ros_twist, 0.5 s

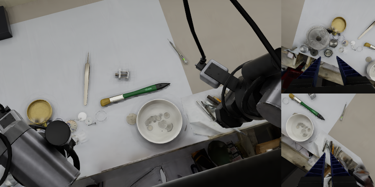R 312 -220 55, 26 19 -95, 59 -81 0, 18. L 310 173 59, 24 11 -97, 42 -91 0, 56. Camera 140 23 884, 29 -9 -95, -29 -96 0

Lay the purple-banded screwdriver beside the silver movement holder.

right_twist: {linear: {x: -0.045, y: -0.010, z: 0.000}, angular: {x: 0.00, y: -0.01, z: 0.08}}
right_gripper: {position: 0.019}
left_twist: {linear: {x: 0.000, y: 0.000, z: 0.000}, angular: {x: 0.00, y: 0.00, z: 0.00}}
left_gripper: {position: 0.057}
